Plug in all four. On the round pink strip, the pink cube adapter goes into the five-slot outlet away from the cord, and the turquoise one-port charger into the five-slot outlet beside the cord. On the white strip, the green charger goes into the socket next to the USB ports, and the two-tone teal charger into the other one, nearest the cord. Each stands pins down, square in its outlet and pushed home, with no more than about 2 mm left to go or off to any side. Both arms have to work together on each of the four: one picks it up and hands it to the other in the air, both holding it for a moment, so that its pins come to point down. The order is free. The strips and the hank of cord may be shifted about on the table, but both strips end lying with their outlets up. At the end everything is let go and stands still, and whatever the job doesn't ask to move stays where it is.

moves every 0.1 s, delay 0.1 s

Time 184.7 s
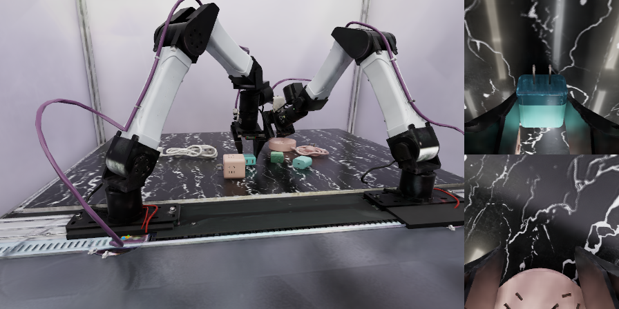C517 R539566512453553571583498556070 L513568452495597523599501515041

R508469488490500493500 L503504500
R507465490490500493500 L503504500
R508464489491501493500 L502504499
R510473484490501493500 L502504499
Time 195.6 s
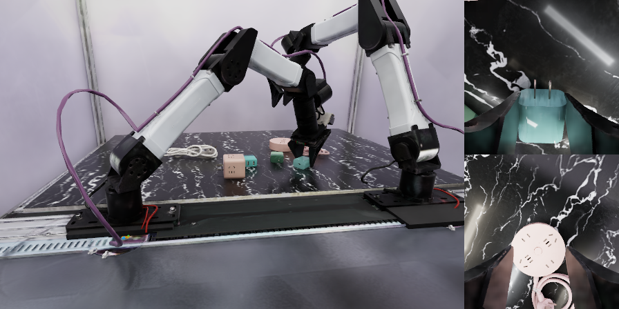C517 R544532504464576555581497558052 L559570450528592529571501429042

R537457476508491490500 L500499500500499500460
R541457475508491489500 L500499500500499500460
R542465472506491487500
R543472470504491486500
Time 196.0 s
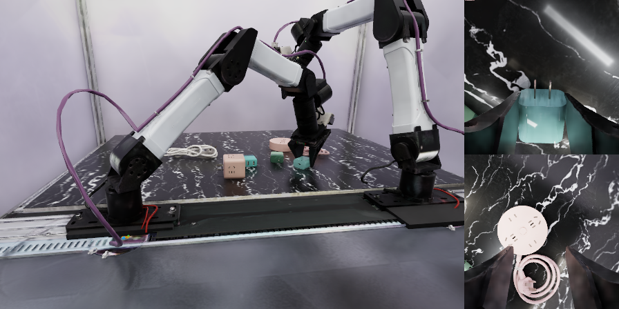C517 R553521499465573558575485564052 L559570450528592529571501430042

R543475467504491485500
R543475466504491485500
R543474465504491485500
R541473465504491485500
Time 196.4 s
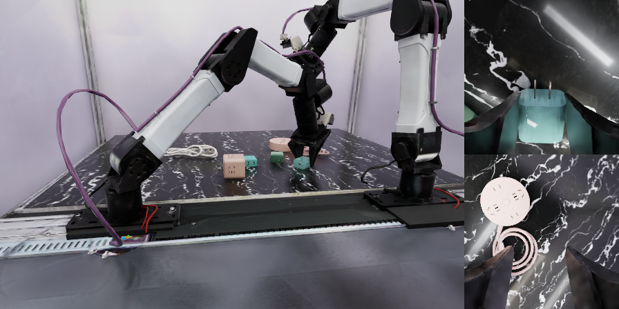C517 R563514491469574559566472570052 L559570450528592529571501430042

R541475464504491485500
R540478462503491485500
R539479460503491485500 L499491500
R537480458503491485500 L497484500499499499490
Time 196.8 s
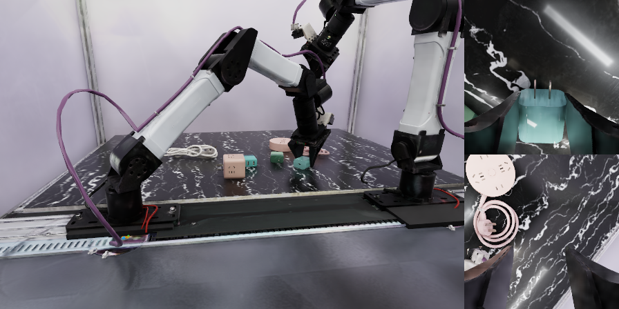C517 R573506483472573562555459573052 L559570450528592529572501430042

R535481457502491485500 L497477500
R532484455502491485500 L491476498496495497490
R530485453502491485500 L486475497493493494490
R528489451502491485500 L481475496490490492490
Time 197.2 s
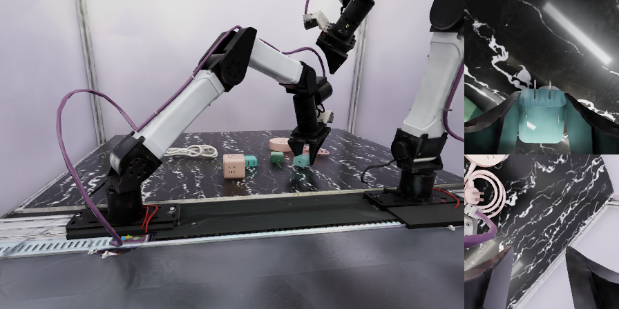C517 R581498472475572565542448574052 L558568449526592528573500432042

R522492449502491484500 L477472494488489490490
R516496447502491484500 L475468496488487489490
R511500447501491484500 L475468496489487488490
R501506448501491484500 L478468493489487488490
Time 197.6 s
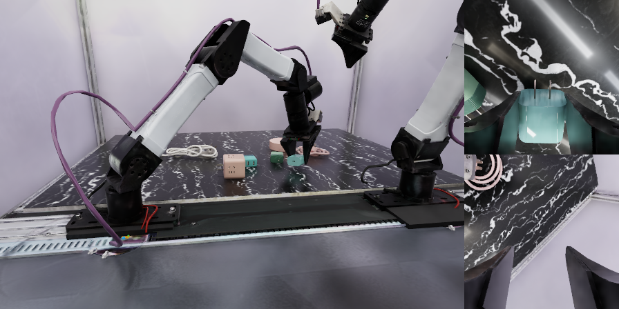C517 R586494459478571567528438574052 L552567447527594520580490440042

R495510451501492484500 L480470491488488488490
R492514453502493484500 L483470491489488487490
R490517459502496485500 L485468490488487487490
R491518463503499486500 L486466489488487487490
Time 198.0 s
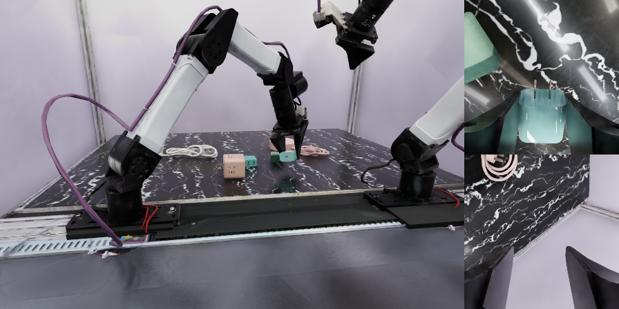C517 R580495444477571567506432573052 L545563443530595512586479453042

R490519467504501486500 L490463489488487487490
R490520471505503486500 L491462487487488488490
R490520475506504487500 L492462485487488489490
R490519478507505487500 L492463483486488490490
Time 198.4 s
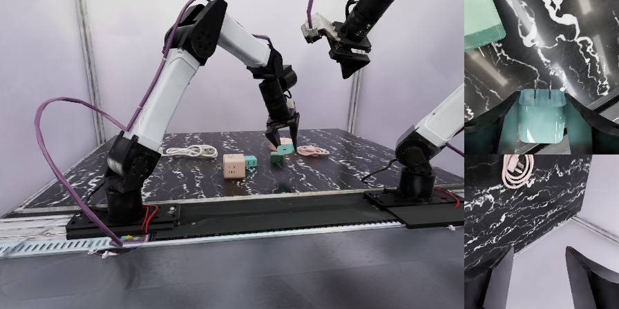C517 R570501432476571566487430570052 L542557441537593507589467467042

R499512488506507490500 L492470485489491492490
R496512490507506490500 L494469485488491492490
R493514490508504490500 L495468485487490492490
R485517485509500488500 L495465483485489492490
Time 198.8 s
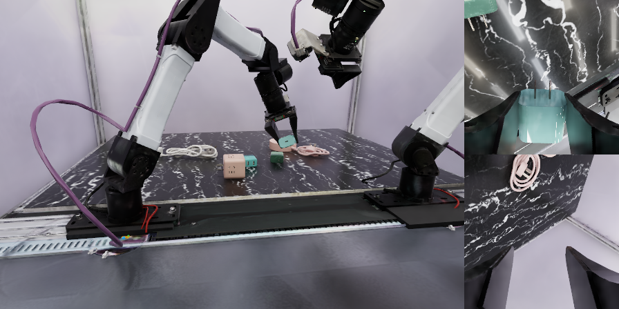C517 R563507426481570569478429567052 L542551438541591502589460479042

R491513490507501490500 L495468487488491493490
R490512493508502490500 L496465488489491492490
R489512494509501491500 L498463489489491491490
R481516490510498488500 L499460489488490491490
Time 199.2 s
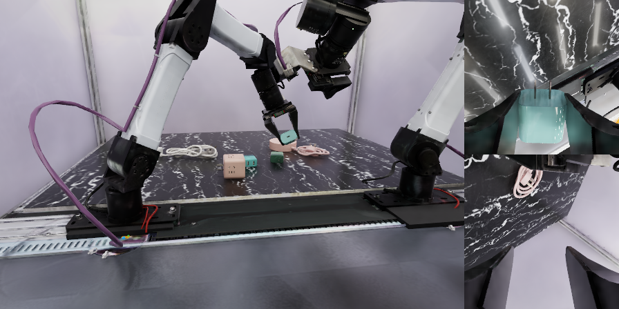C517 R555512421484569571468428562052 L542548434543590496590457493042

R487513493508498490500 L499463491491492492490
R486510497508499493500 L499465493493493492490
R488507500508499495500 L499467494494495492490
R486507499509498494500 L499469494495495492490
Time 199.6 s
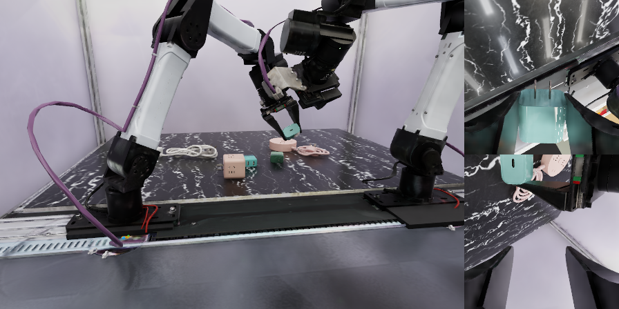C517 R549518418487567573457430557052 L542544432546588492589454504042

R486509499508498493500 L498469495496496493490
R490506500507498494500 L498470496497496493490
R496501502507500496500 L497473497498498493490
R498499505506500497500 L497474498499499494490
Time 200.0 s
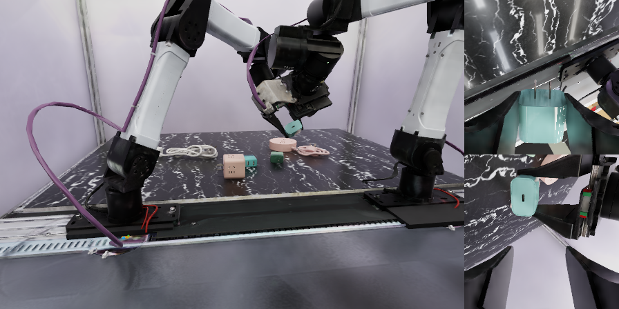C517 R543523416487566574452431553052 L543542431548587490588453509042

R500500507506500497500 L497476498499499494490
R500501509506500497500 L496477499500499494490
R500502510506500496500 L497477499500500494490
R499502510506500496500 L497479499500500495490
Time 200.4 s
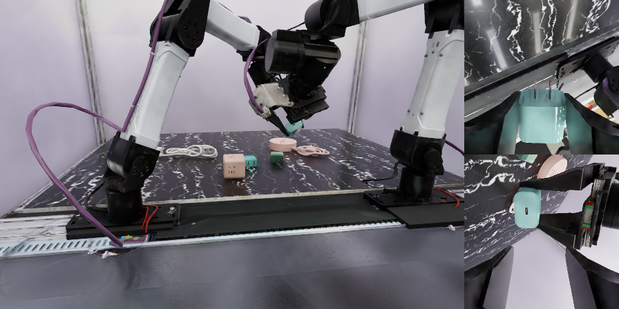C517 R542524416486565574451430552052 L543540431549587490587452510042

R499502510506501496500 L498487499500500497490
R502500510506501496500 L500495499
R504498510505502496500 L500502499
R505496509505502496500 L500503500
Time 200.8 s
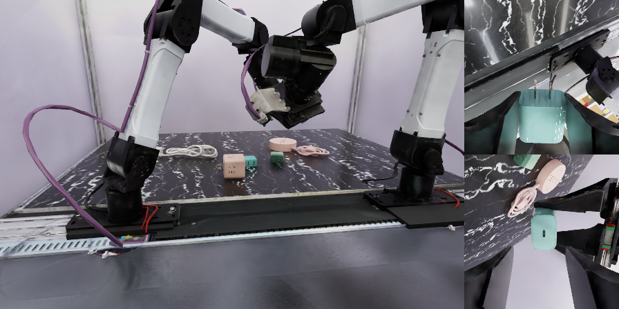C517 R540526416485565575450430551052 L542535430553584490585448511042

R506495509505502496500 L500503500
R506495508505502496500 L500503500
R507495508505502497500 L500503500
R506495507504502497500 L500503500
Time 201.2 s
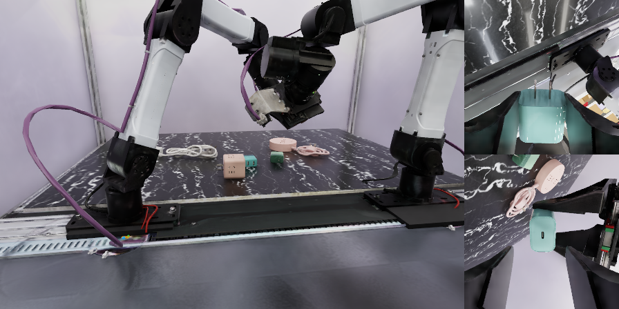C517 R539526417485564575449430550052 L542535430553584490585448511042

R506496505503502497500 L500503500
R505498503502501497500 L500503501
R504499501 L500503500
R502499500 L500503500
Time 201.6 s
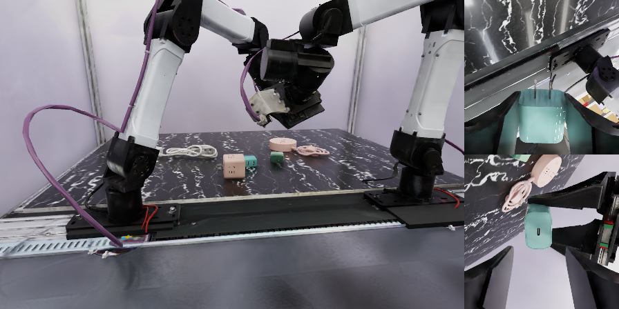C517 R541525418488562578449429548052 L542535430553584490585448511042

L500503500
L500503500
L500502501
L500502501
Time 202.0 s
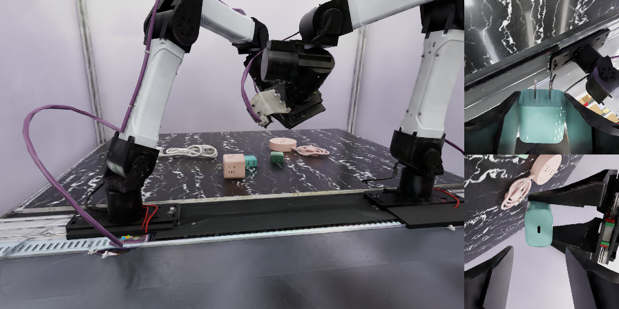C517 R541525419489562578448430548052 L542535430553584490585448511042

L500502500
R499505506 L500502500
R499510511500501500500 L500502501
R498512513 L500502501
R496512512 L500502500
R493511510 L500502500
R493510509 L500502500
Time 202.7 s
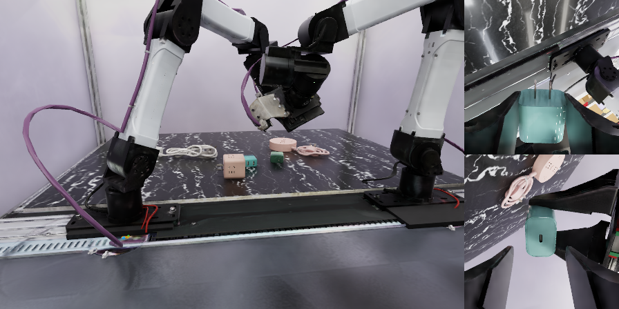C517 R542528422492561578448430549052 L542535430553584490585448511042

R493510508 L500502501
R493509507 L500502501
R493508506 L500502500
R493508506
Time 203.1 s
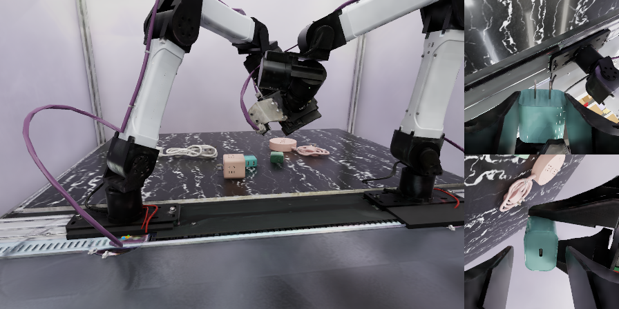C517 R542530425492561579447430549052 L542535430552585490585449511042

R494507505
R494506503
R495505501
R495504499
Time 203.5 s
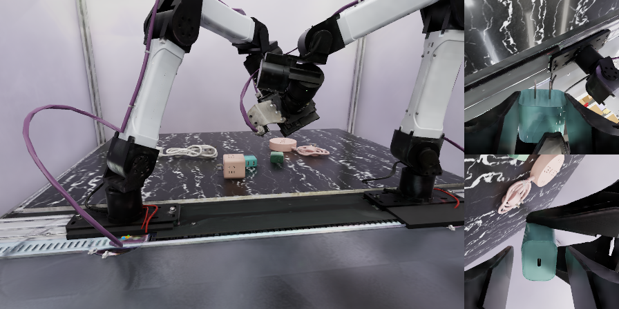C517 R541531427492561579447430548052 L542535430552585490585449511042

R496504499
R496504499
R496504499
R497504499
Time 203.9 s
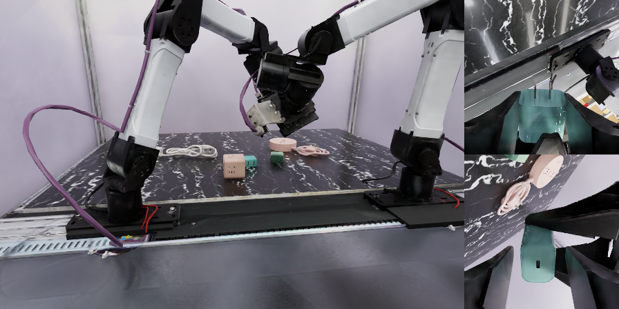C517 R541531427491561579447430548052 L542535430552585490585449511042

R498503499
R498502499
hold
hold
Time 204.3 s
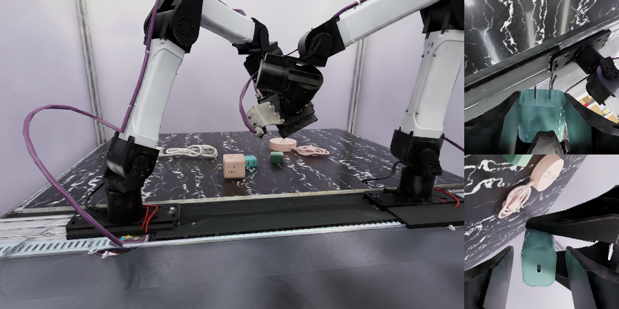C517 R540532427490561579448430548052 L542535430552585490585449511042

hold
hold
hold
hold
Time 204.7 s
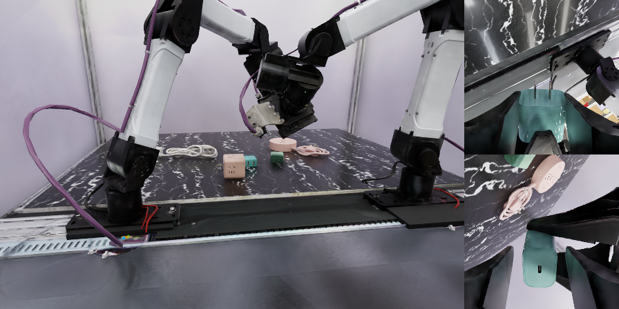C517 R540532427489562578448430549052 L542535430552585490585449511042

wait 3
R500499500500500499460
R500499500501500499460
R500499500501500499460
R500499500501500499473
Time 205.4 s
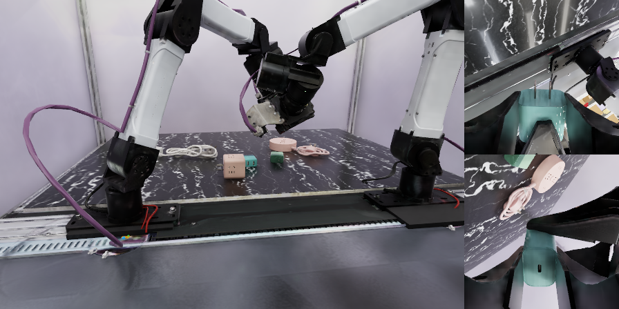C517 R540532427489562578448430549027 L542535431552585490585449511042

R500499500501500499473
R500499500501500499473
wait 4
L500500500500500500525
L500500500500500500525
L500500500500500499524
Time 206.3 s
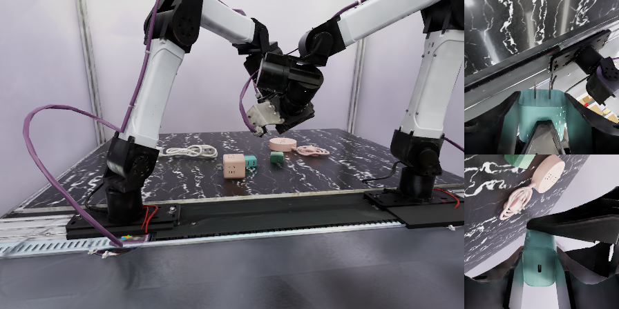C517 R540532427490562578448430549027 L542535431552585490585449511053

hold
hold
L501498500
L501497500
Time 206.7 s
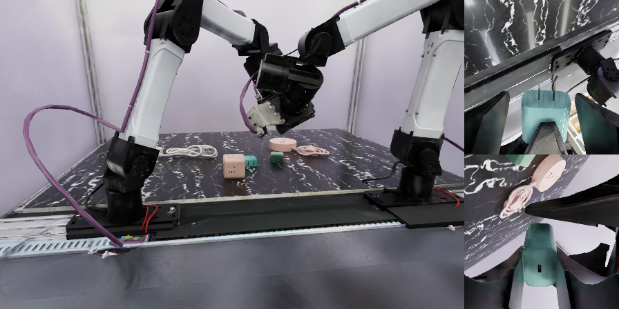C517 R541532427490562578447431549027 L542536430552585490585449511066

L501497500
L501497500
L492485501500500500520
L484473502500501500520
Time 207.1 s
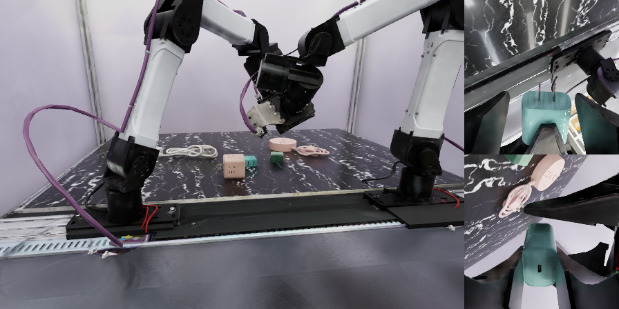C517 R541532427491561578447430548027 L542536431552585490585449511069

L483471502500501500514
L472468503504506498500
L463471499508512497500
L466474495508512497500
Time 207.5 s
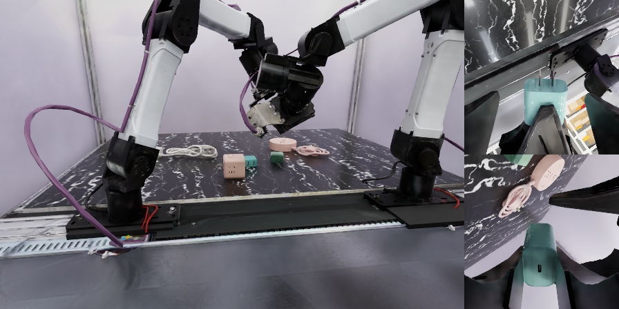C517 R541532427491561578447430548027 L538532433552585490585448510086

L463473494512516495500
L460477491514519495500
L455483490515523495500
L451486491516524495500
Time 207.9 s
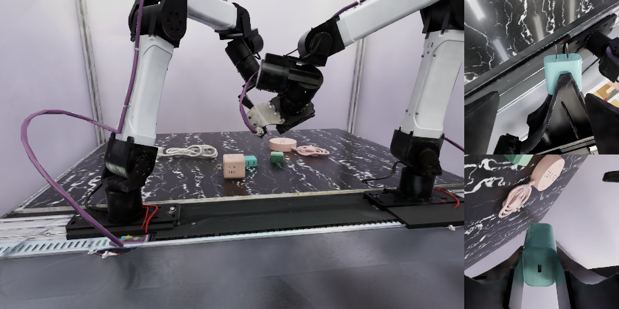C517 R541532427490561578447430548027 L528526434555583492583445494086

R505499506497502502490 L451488491518525495500
R511498513494504504490 L452490489518525495500
R520496523489507507490 L454492488519526495500
R527495528484508510490 L456493488519526494500
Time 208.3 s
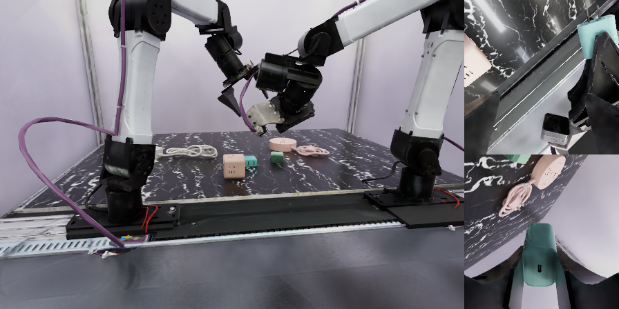C517 R542532430493562578450430551027 L514524434557582494577444470086

R520497518486504509490 L469495489514520496500
R518501517485502509490 L472497489514519496500
R515505518483501508490 L473498488514519496500
R514506518483501508490 L475499488512517496500
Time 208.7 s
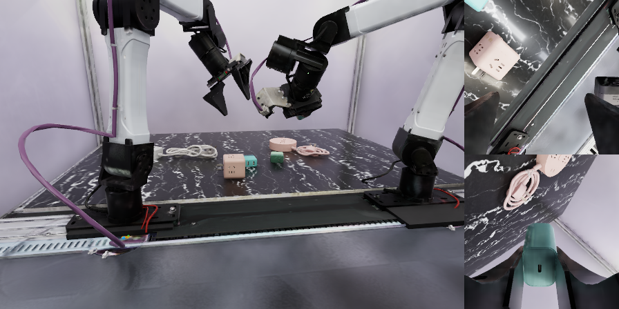C517 R550529439495569573462431562027 L504524433559581496568448449086

R515503523483502510490 L472499491514517495500
R510500524483501513490 L473501490515518495500
R505499520484499513490 L477502489513516496500
R504500525484500514490 L479504490514517495500
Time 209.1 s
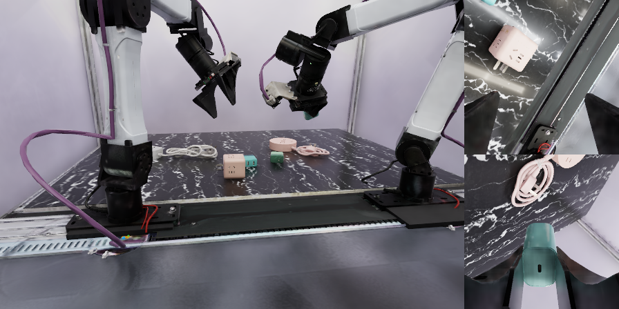C517 R559530448498578563474439575027 L496526432561579497559453435086

R500503526483499514490 L481507491515518495500
R497506522484499512490 L484507492514516495500
R497510526482500512490 L489511495516516495500
R494513526481500512490 L493514497518517494500
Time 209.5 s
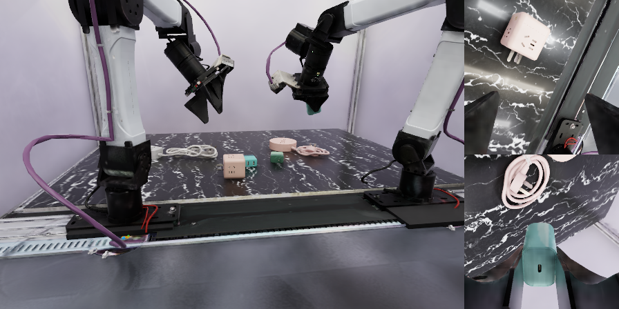C517 R563528459495583555487445582027 L489530429562578497549459423086

R491511521483499512490 L496512498516516495500
R489513524482501513490 L500514500518516495500
R484515522481501514490 L505516502520516494500
R483513518483501513490 L506514501517514494500
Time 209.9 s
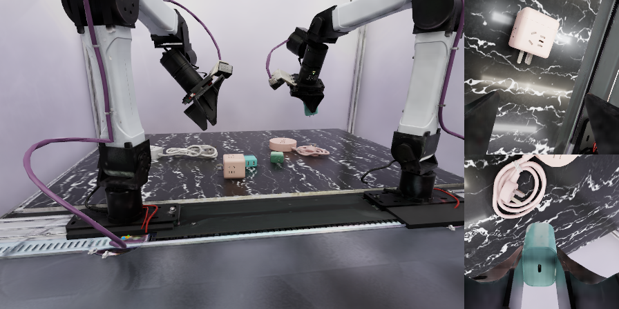C517 R563531471491589545497455589027 L488537428564577499537468413086

R481517519482503514490 L510514502518515494500
R478518515480504515490 L514515504520516494500
R478514511482504514490 L514514501518514495500
R476518512481506515490 L516513500518515495500
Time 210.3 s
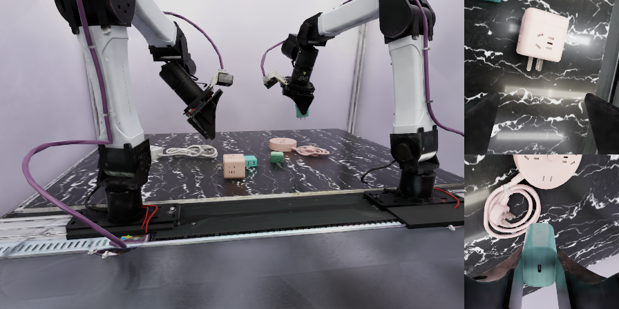C517 R559535482486593535505465594027 L488544428566575501525480405086

R475520507479507515490 L516511503519514495500
R475516505481506515490 L515510503517513495500
R477518502482506514490 L513510502514511495500
R481517495482505513490 L511507504511508496500
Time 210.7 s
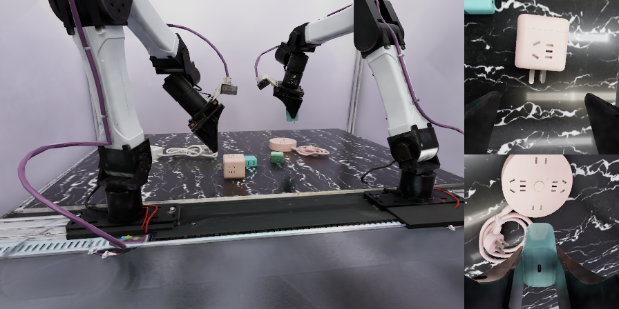C517 R554540490480595526514477596027 L491550427567574504515492401086

R481514495483505513490 L510507503509507496500
R482512495485505512490 L509505501507506497500
R486512491487503511490 L508502500505505497500
R489510488488502509490 L507500499504504497500
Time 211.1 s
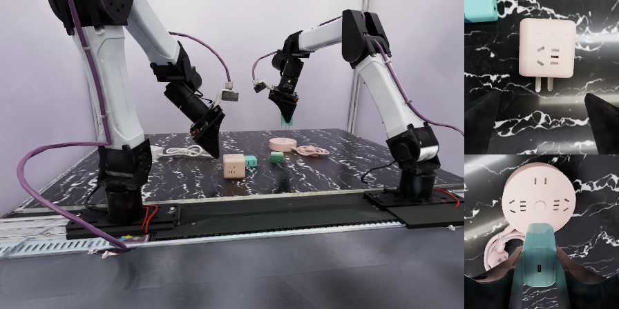C517 R550545494476595518521486597027 L492554428568573506511498401086

R490509488490501509490 L506498498502504498500
R490509489491501508490 L506498497501504498500
R490509490492501508490 L505497496501503498500
R490510491492500508490 L505497496501503498500
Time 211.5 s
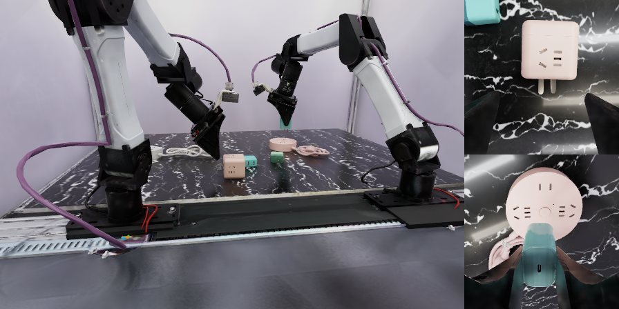C517 R549547493475596515523491597027 L493554429569572507510500400086

R490509491493500508490 L504497497501503498500
R491507492493500508490 L503498497
R491504492494500508490 L502498498
R492504492494500508490 L501499498
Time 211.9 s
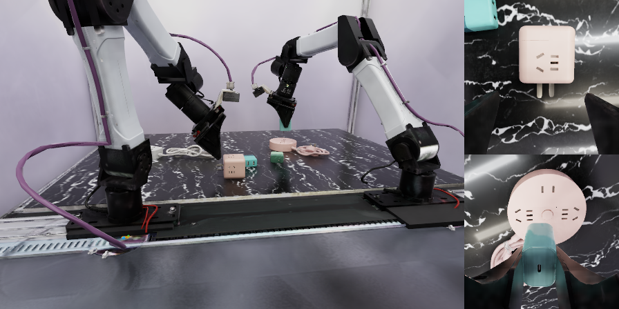C517 R549549493475596514523492597027 L494554428570571506507501400086

R491503492495500508490
R491503492495499508490
R492504492495499507490
R493503493495499505490
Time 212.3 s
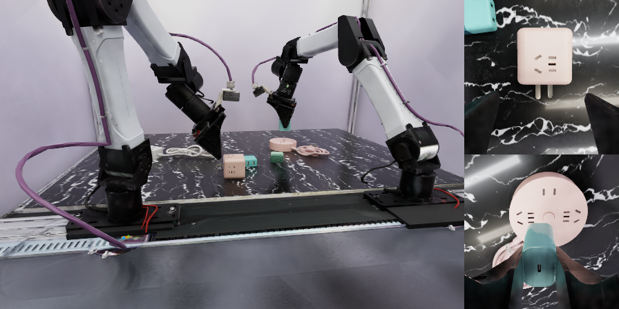C517 R548549493472595513524494597027 L494553428570571506507501400086

R495501494497499504490
R496501496498499502490
R498501497
hold
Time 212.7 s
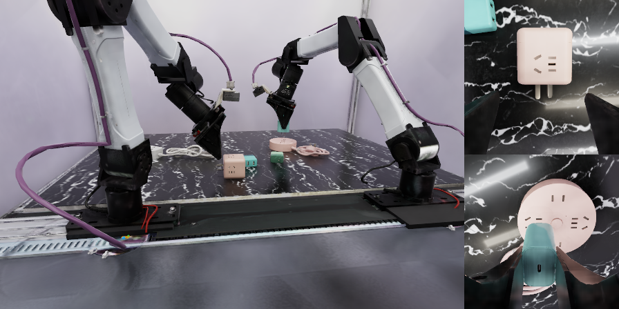C517 R547550491468594509524498597027 L494553428570571506507501400086

hold
hold
R501504500 L507503498
R500508501500500500490 L515506496
R500511501 L517514496
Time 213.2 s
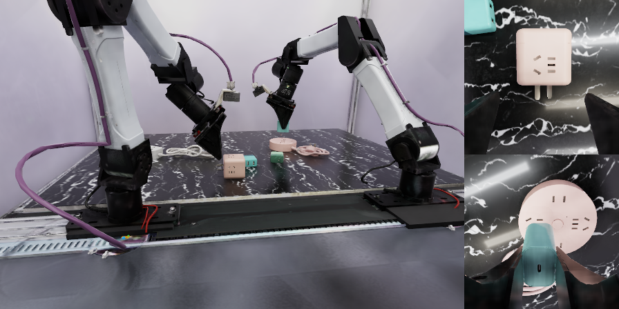C517 R547550491468594509523499597027 L495554427571571505506501400086

R500511502 L514518501
R499508503 L508520507500496501500
R498505504 L505517510500496502500
R499505504 L504517510500496502500
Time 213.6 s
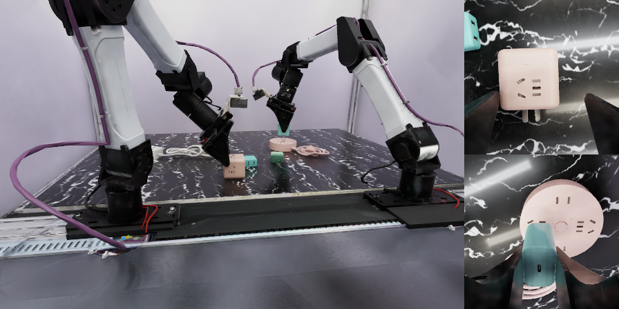C517 R547553490468595508523500597027 L500558425572569503503501400086

R499505504 L503515508500496502500
R499505503 L502516507500496502500
R499504503 L501514506499496503500
R499503502 L501514506499496503500
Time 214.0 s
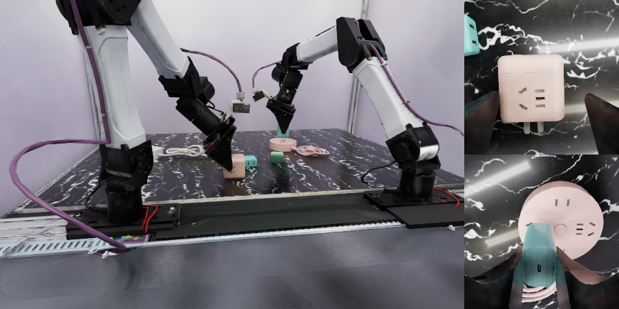C517 R547554491468594508523499597027 L502561425572569504504501400086

R499502502 L501514506499497503500
R500502502 L501515505499497503500
R500501502 L500514505499497503500
R499501502 L499511505499497503500
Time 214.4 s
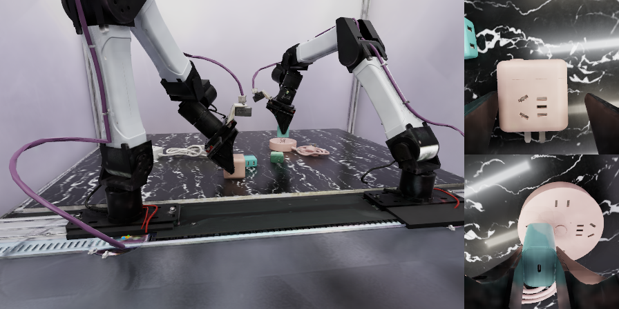C517 R547555491468594509523499597027 L503563426572569504504501400086

L498509505500496503500
L497508505499496503500
L497508504499497503500
L497507504499497503500
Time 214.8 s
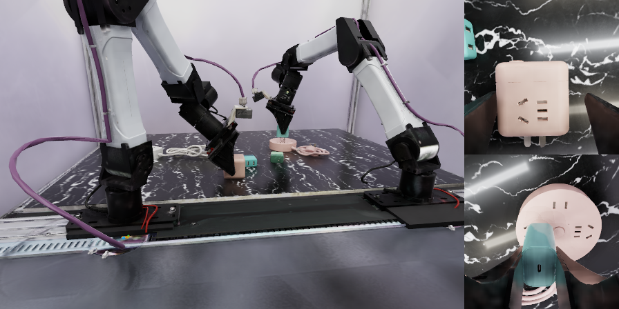C517 R547555491468594509524498597027 L503564426572569504504502400086

L497506504499497503500
L498503503
L499501502
hold
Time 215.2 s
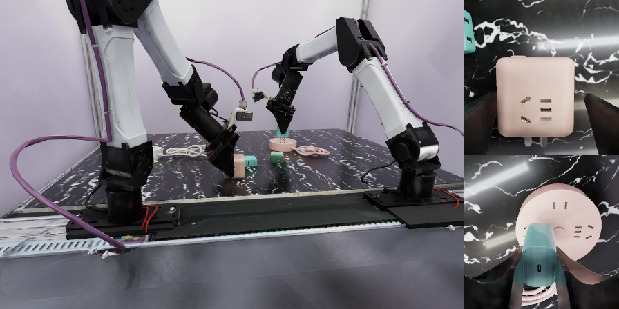C517 R547555491468594509524498597027 L502566426570571505507501400086

hold
hold
hold
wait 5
R501501500 L501499501500501499460
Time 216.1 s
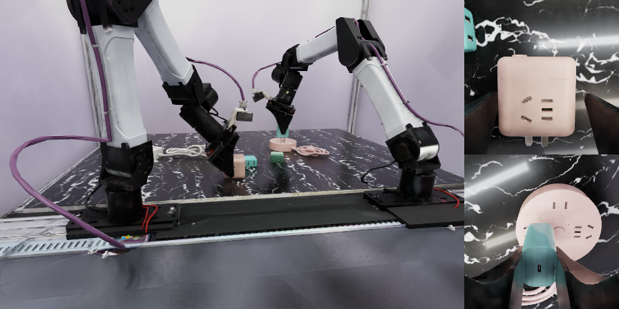C517 R547555491468594509524498597027 L502566427570571505507501400086

R501502500 L501499501500501499460
R501504500 L501499501500501499460
R501505500499501500490 L501499500500500499460
R500505501 L501498500500500499460
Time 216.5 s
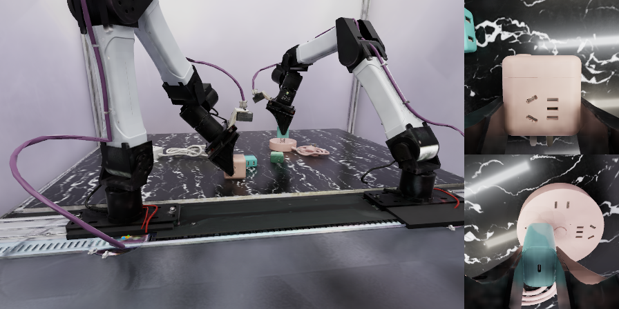C517 R547556491468594509523499597027 L502566427570571505507501400057

R500505501 L500499500500500499460
R500506501499500500490 L500498500
R500506501 L500499500
R500504501
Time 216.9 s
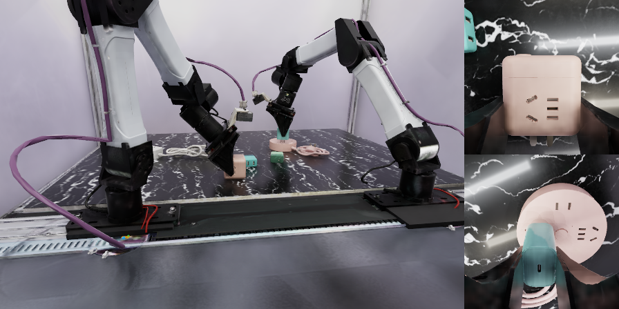C517 R547557491468595508524500597027 L502566427570571505507501400057

hold
R500503500
R500505500501500502490
R502512498499500501490
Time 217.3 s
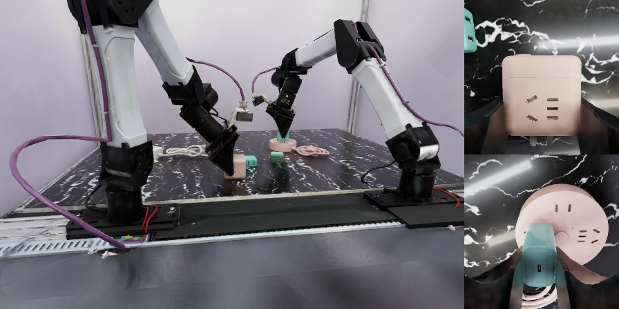C517 R547558491468595508524500597027 L502566427570571505507501400057

R504517495497500499490
R505525492494500497490
R506531489493500496490
R507534487492500495490
